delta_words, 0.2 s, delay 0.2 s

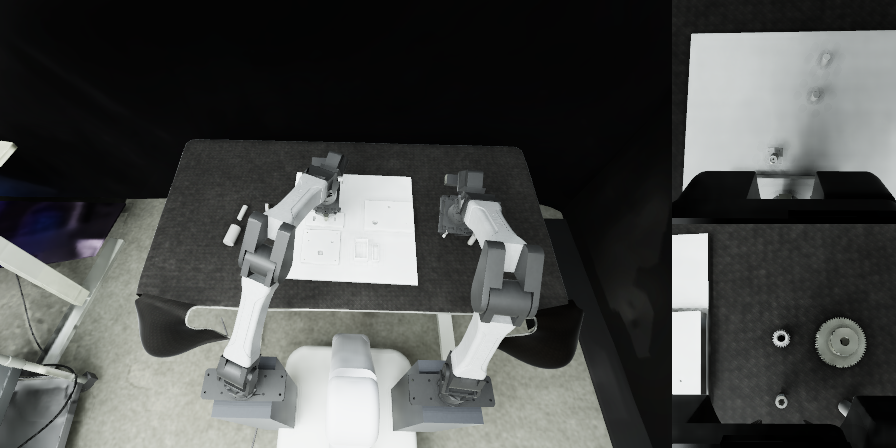R 321 914 525, 5 90 44, 99 0 -12, 38. L -35 937 602, -1 91 41, 100 3 -5, 10. Camera 969, 0 85 52, 100 1 0

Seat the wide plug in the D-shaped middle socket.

R left 1 down 16 away 15 tipaway 0 close 1 L down 1 near 2 tipaway 0 close 10
